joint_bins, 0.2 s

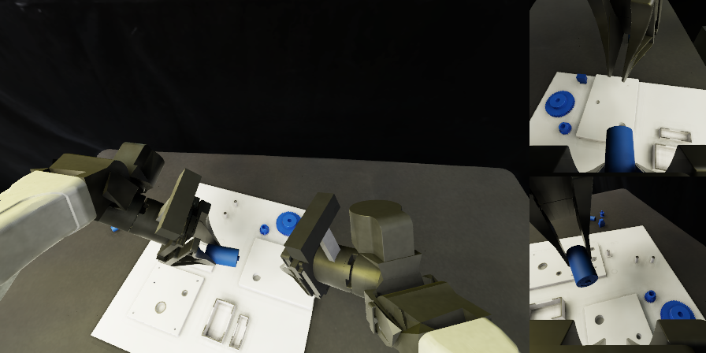R joints 18 96 59 -4 -37 -27, 375 -38 104, 39 76 -52, 89 -46 0, 23. L joints -5 114 92 -63 53 85, 380 104 109, -2 -80 -60, -100 4 -2, 29. Camera 198 -25 569, 62 9 -78, 10 -99 -3

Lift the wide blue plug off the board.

132 124 122 139 153 147 107 144 120 116 134 131 127 0
